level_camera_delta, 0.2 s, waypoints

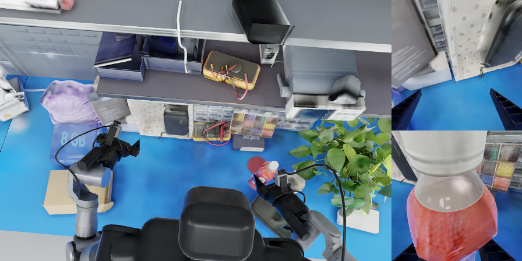R 269 1156 327, -39 42 82, 92 14 37, 60. L -270 1128 473, 26 59 77, 94 4 -35, 103. Camera 1320, 1 91 40, 100 -1 0

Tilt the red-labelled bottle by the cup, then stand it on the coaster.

R506498502499500501460
